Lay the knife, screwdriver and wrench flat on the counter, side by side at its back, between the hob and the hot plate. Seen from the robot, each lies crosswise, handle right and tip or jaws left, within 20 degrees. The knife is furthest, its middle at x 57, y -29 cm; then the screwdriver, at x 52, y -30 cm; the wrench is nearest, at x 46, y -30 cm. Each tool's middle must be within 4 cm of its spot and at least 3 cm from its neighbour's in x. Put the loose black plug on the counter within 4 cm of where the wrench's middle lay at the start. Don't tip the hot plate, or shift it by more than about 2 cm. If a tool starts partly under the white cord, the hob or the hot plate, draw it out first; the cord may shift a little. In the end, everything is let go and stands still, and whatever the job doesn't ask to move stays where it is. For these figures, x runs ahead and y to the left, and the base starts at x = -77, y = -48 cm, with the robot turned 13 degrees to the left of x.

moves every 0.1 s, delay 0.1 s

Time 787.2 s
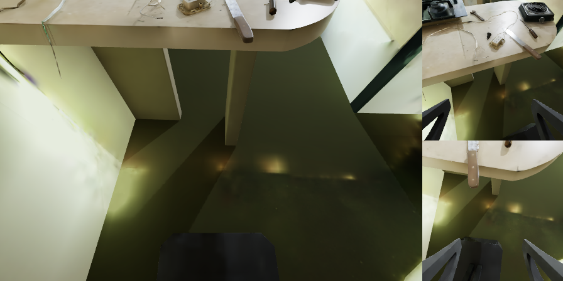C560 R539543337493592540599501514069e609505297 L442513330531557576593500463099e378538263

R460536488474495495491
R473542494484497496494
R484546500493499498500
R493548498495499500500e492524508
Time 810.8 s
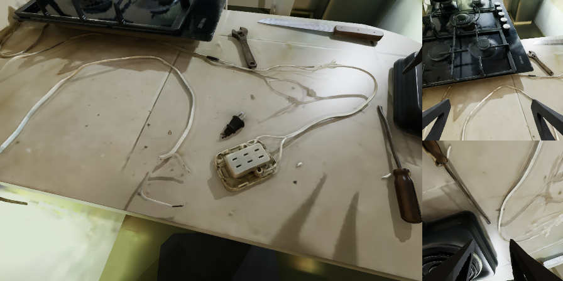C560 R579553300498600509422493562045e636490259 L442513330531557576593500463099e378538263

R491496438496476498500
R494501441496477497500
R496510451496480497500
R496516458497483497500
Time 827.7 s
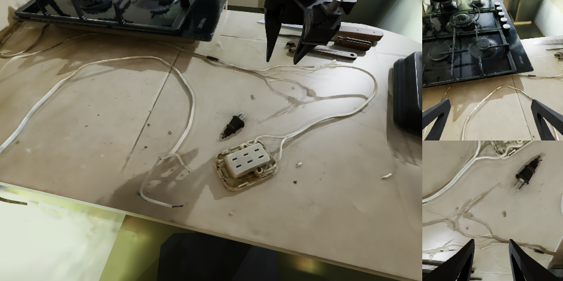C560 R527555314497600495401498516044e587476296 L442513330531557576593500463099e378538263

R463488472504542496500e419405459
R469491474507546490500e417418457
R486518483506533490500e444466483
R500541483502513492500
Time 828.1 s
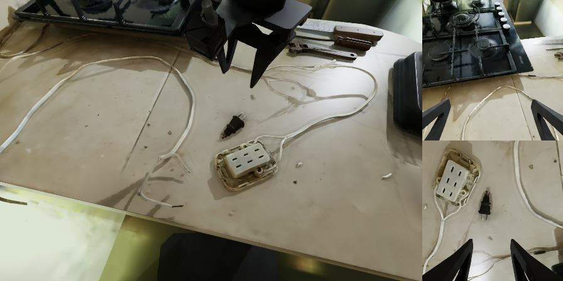C560 R510552306497600504422495563046e568459290 L442513330531557576593500463099e378538263

R504548480495506497500
R507543485496499496500e506538532
R504524490498498498500e511529523
R499509489495499502500
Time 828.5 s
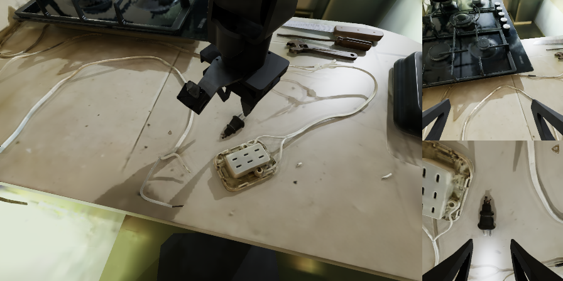C560 R511570301500600499426501568046e562464295 L442513330531557576593500463099e378538263

R503496496
R501494499
R501495499
R501495499
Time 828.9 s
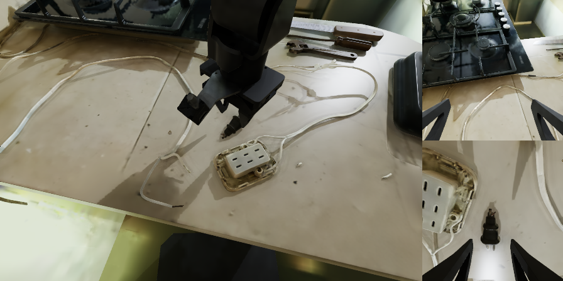C560 R511570301500600498426501567046e564468298 L442513330531557576593500463099e378538263

R501496499
R501498498
R501499498
R501499498
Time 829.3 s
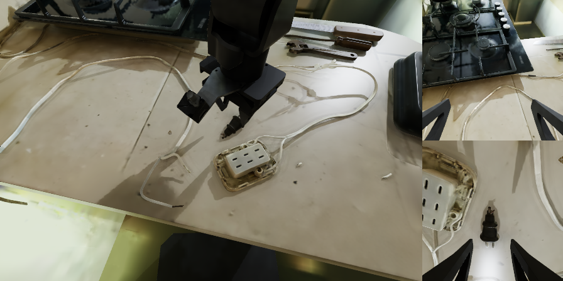C560 R511569301500600499426501567046e564467297 L442513330531557576593500463099e378538263

hold
hold
hold
R501508501501501500500
R501517502501502500500
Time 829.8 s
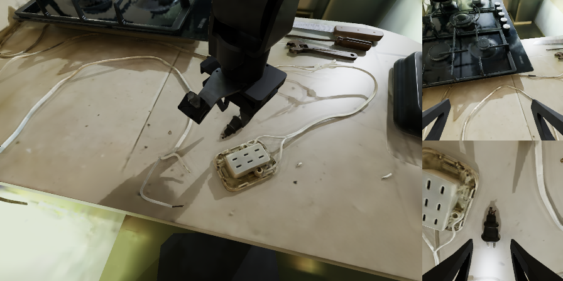C560 R511569301499600500426500567046e565469298 L442513330531557576593500463099e378538263

R503521500e512530519
R504523497e516538522
R498517495496501502500
R498509499
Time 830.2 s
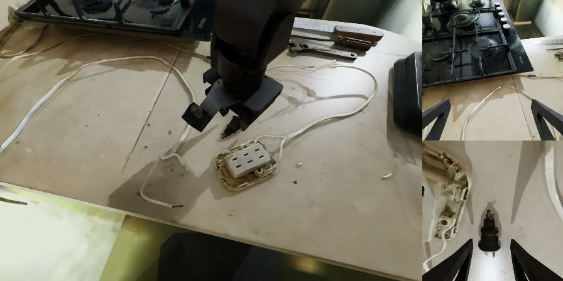C560 R512576301500600500427500569046e568476302 L442513330531557576593500463099e378538263

R498504500500500500460e506514507
R498502501501500500460e506512506
R498504498498501501469
R500504499498500500477
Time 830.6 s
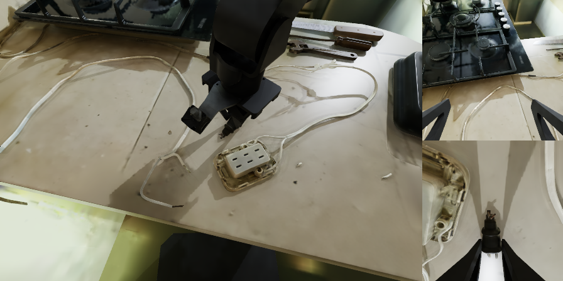C560 R511575302500600502427498568024e570479303 L442513330531557576593500463099e378538263

R500505499499500500477
R500504499499500499477
R500504499
R500504499
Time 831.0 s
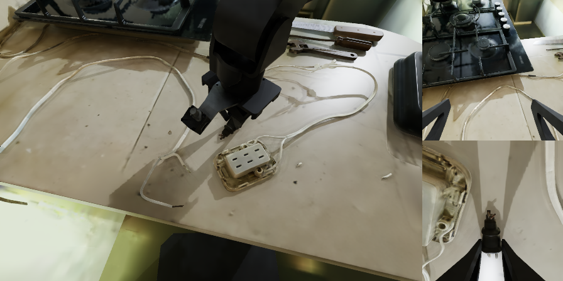C560 R511575302500600501427499568024e570478303 L442513330531557576593500463099e378538263

R501503500
R501503500
R501504500
R501503500
R501503500
R501503500
R501503500
R501503500
R501503500
R501503500
R501503500
R501488500
R501473500
R499456504e513477485
R497444509505501501490e516471480
R498449528506506502490
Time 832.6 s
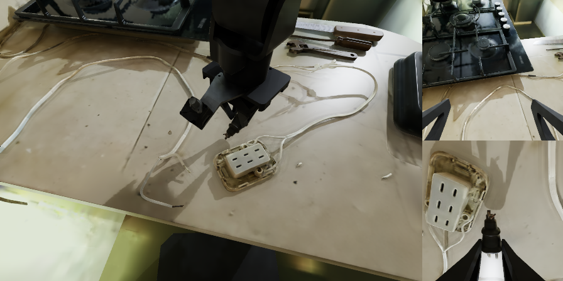C560 R513566298503600496426505567024e571475301 L442513330531557576593500463099e378538263

R504455546508510498490
R506472564509516497490
R509486572509519496490e497506505
R510493573504519499490e500520514
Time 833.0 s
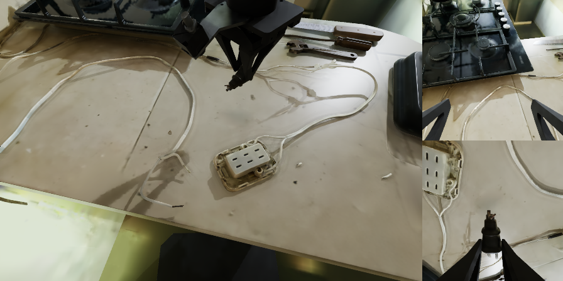C560 R515553315506600504436501577024e573469297 L442513330531557576593500463099e378538263

R507498570499519504490
R508495573500520505490
R509492575502520504490e488525516
R508496571502519504490e483531518
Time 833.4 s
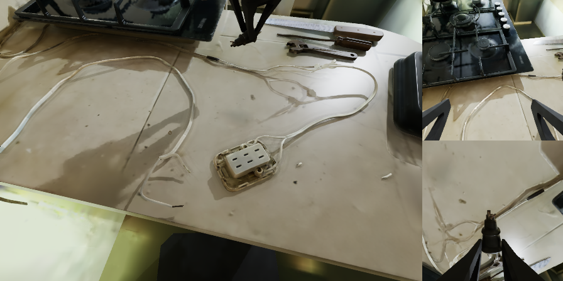C560 R520552344506600501459502591024e570479303 L442513330531557576593500463099e378538263

R506501568501518506490
R503514550502513504490
R502530534503510501490
R499539511500504502490
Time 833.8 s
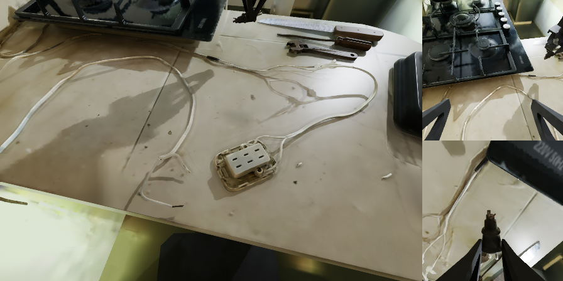C560 R522560362501600500475500597024e564491309 L442513330531557576593500463099e378538263

R497536505e505530508
R493521501e505520505
R494515500
R498506501
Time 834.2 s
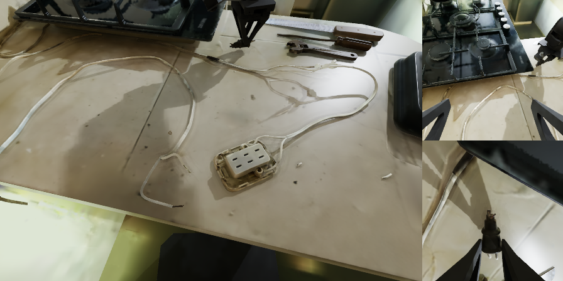C560 R521574363500600500475500597024e565501312 L442513330531557576593500463099e378538263

R498500501
R499497502501500500521
R500496502501500500521
R499496502500500500518
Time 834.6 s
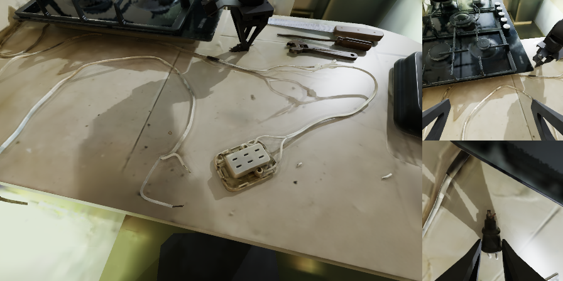C560 R521575363500600500476500597033e565502312 L442513330531557576593500463099e378538263

R499496501
R500497503
R500497502
R500497502
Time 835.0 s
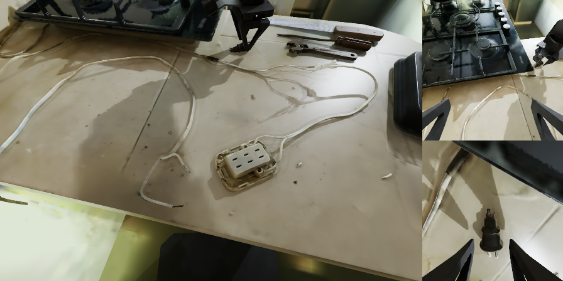C560 R522575364500600500476500597043e565502312 L442513330531557576593500463099e378538263

R499497501
R499498500
R499498500
R499498500
R499498500
R499498500
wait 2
R499480500
R499460500
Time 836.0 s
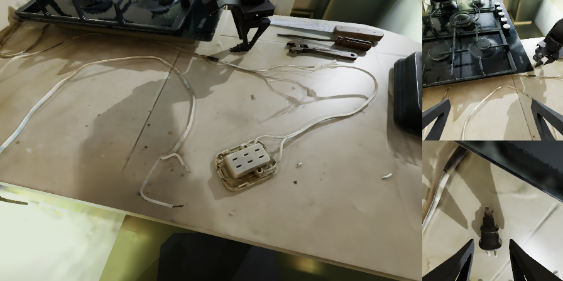C560 R521574363499600499477501597043e565501312 L442513330531557576593500463099e378538263

R505445503503500499500
R508437503504501499500
R524444494502500498522
R537453487501500497522
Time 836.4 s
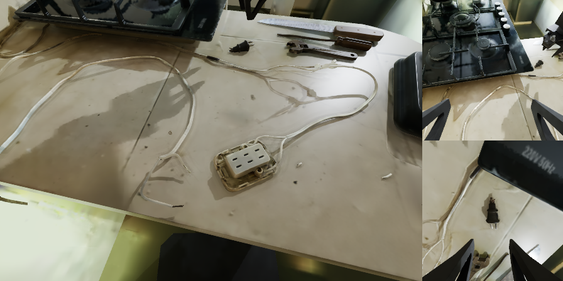C560 R521553362497600500477500597048e566490308 L442513330531557576593500463099e378538263

R548463481500500498531
R549468480500500498520
R542472478499499499527
R539474479500499498518
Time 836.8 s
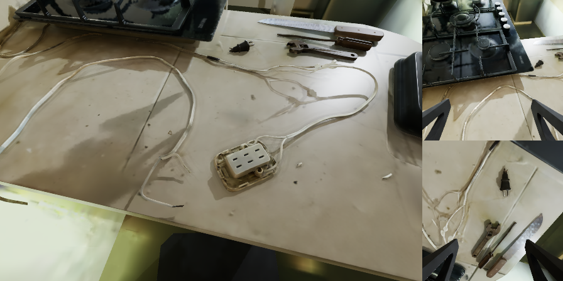C560 R538536356499600500477499597090e578477300 L442513330531557576593500463099e378538263

R524485486500500499510
R512496493
R503503496
R503503496
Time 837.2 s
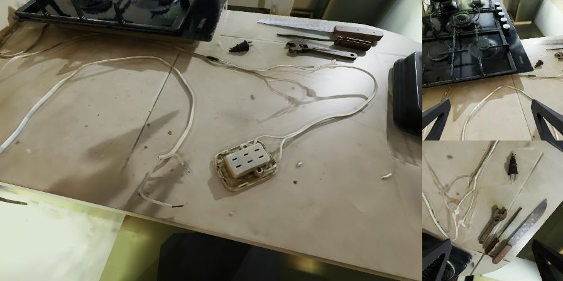C560 R544531353498600502477498597099e584472296 L442513330531557576593500463099e378538263

R503503497
R501502498
hold
hold
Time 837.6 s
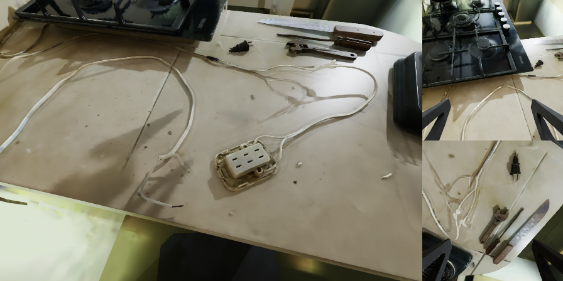C560 R544532353499600501477499597099e584472296 L442513330531557576593500463099e378538263

hold
hold
hold
hold
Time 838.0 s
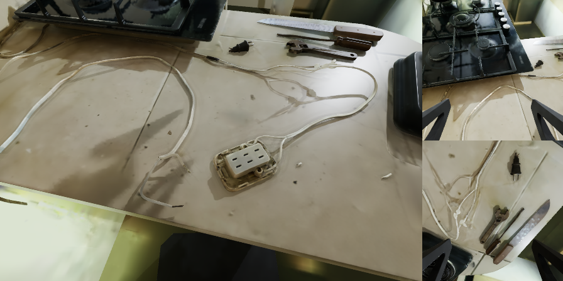C560 R544532353500600501477499597099e584472296 L442513330531557576593500463099e378538263

hold
hold
hold
hold
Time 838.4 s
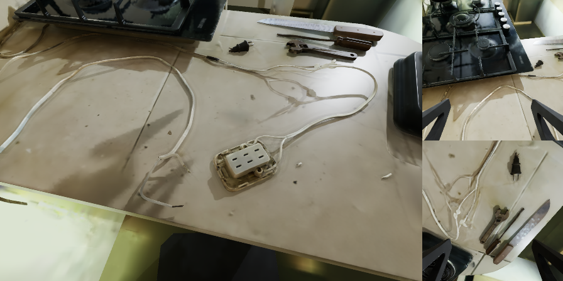C560 R544532353500600501477499597099e584472296 L442513330531557576593500463099e378538263

hold
hold
hold
hold
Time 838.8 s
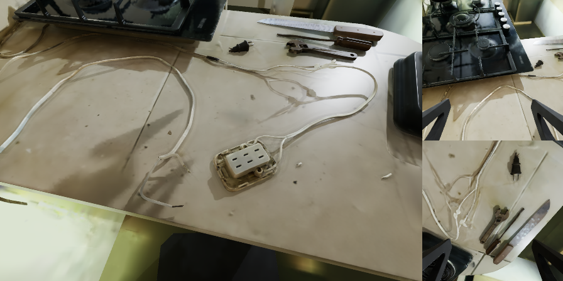C560 R544532353500600501477499597099e584472296 L442513330531557576593500463099e378538263

done
